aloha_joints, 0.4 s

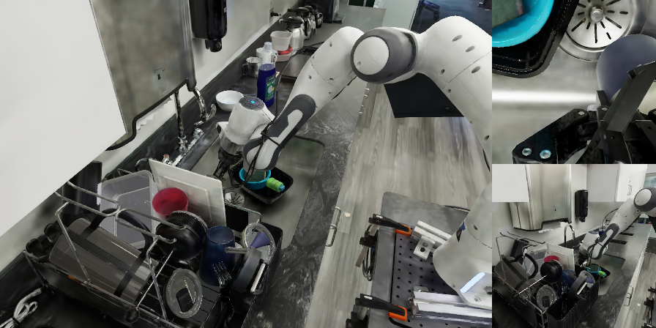R joints -31 63 17 -90 -31 169 0, 724 -163 -63, 36 1 -93, -3 100 0, 7. Camera 308 590 705, 29 -71 -63, -92 -38 0
[-0.549, 1.095, 0.293, -1.578, -0.545, 2.956, 0.005, 0.08]

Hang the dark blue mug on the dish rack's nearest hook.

[-0.561, 1.091, 0.305, -1.585, -0.545, 2.948, 0.001, 0.00]
